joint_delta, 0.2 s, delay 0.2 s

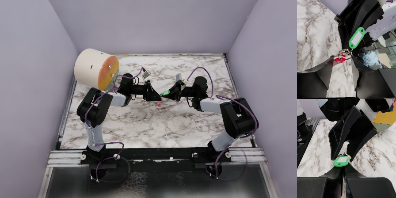R joints 18 93 38 55 -70 0, 293 -47 189, 5 100 0, 100 -5 -2, 2. L joints -27 110 52 54 66 -41, 293 -20 168, -5 -100 -3, -71 1 70, 43. Camera -173 44 954, 50 -1 -87, -2 -100 0

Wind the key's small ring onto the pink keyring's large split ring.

R500500500500500500498 L504501520517512501501
